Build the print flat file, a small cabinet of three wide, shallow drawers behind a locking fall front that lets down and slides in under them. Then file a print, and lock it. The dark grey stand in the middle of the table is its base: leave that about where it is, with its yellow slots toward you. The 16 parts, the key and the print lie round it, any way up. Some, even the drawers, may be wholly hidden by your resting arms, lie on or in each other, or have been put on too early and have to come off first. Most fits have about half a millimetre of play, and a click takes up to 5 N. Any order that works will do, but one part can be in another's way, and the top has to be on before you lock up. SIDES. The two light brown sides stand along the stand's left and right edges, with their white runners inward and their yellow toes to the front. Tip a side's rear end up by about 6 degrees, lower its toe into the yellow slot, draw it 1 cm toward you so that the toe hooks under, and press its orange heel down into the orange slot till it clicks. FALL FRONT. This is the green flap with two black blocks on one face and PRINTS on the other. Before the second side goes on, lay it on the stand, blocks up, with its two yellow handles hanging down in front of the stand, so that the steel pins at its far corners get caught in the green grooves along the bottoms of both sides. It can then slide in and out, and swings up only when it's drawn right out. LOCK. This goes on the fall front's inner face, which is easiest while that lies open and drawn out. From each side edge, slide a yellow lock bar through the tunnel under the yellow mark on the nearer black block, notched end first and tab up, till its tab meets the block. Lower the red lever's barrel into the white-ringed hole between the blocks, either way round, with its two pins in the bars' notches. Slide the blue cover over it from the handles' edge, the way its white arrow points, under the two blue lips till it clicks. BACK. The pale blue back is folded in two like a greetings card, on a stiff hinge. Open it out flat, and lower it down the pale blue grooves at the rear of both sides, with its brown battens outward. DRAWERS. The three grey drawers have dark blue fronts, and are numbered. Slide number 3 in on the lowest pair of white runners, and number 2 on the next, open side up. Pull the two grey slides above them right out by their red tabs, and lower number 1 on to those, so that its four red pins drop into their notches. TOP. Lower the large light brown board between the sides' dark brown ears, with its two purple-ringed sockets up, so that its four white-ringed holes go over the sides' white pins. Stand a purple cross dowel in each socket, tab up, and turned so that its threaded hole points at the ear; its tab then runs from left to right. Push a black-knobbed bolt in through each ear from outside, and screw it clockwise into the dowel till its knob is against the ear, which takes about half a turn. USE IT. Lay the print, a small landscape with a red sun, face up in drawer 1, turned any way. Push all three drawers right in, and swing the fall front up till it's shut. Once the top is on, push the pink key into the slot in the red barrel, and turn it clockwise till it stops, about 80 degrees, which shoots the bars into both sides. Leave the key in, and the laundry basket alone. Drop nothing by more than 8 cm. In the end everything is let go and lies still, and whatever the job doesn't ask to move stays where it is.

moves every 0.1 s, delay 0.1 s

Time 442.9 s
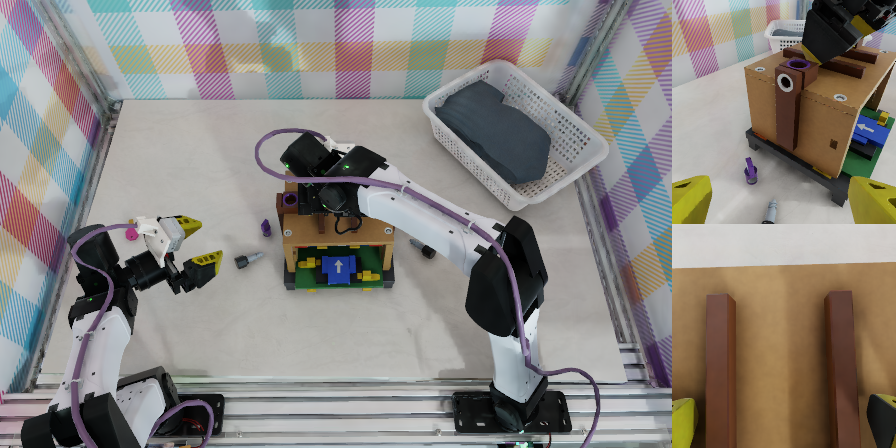C560 R499700378499587550600500501084 L443694356577521560561498421069

R501501500500500500492
R501501500500500500492
R501500499500500500494
hold
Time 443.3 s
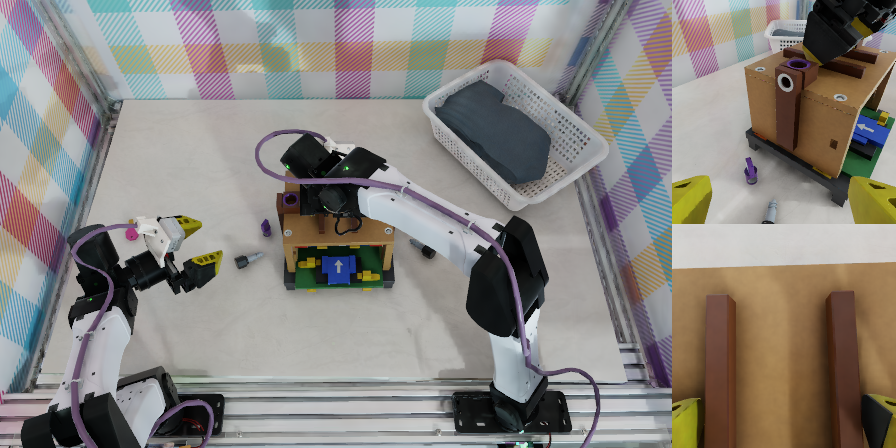C560 R499700378499586550600500501077 L443694356577521560561498421069

R501499498
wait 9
R501491494
R501482488
R502476485
R502470485
R500473489
